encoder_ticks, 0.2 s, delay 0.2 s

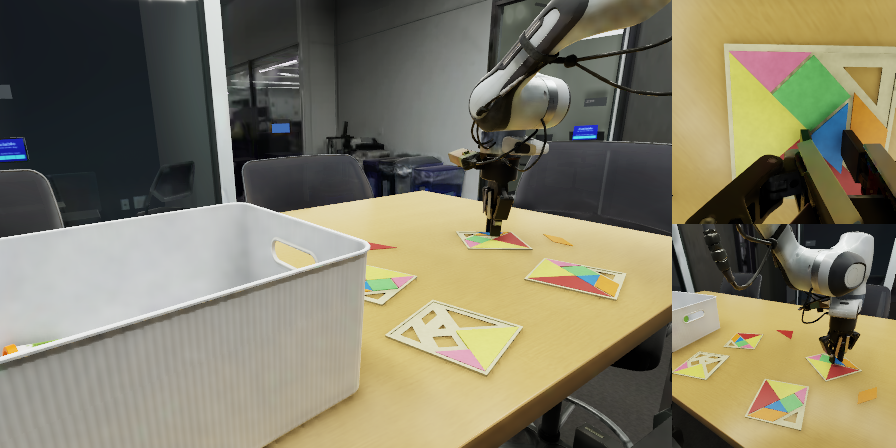R joints -24 31 9 -103 -6 134 109, 628 -179 25, 1 2 -100, 85 -53 0, 28. Camera 26 535 273, 86 -45 -26, -47 -88 -2
1770,2396,2151,870,1985,3569,3290,28

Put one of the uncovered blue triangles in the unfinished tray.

1794,2410,2131,890,1979,3559,3305,0
